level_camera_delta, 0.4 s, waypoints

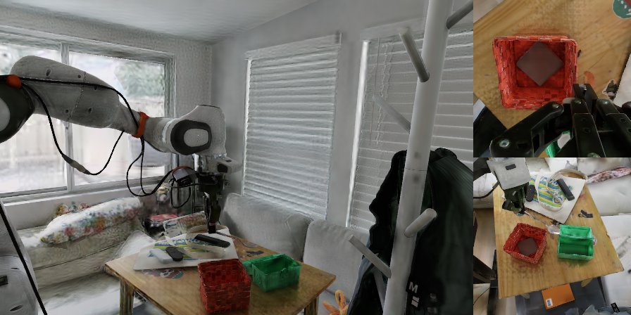R -58 330 843, 4 100 0, -28 1 96, 8. Camera 519, 1 14 99, 100 -4 0

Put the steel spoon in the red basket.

R455514430498501515492
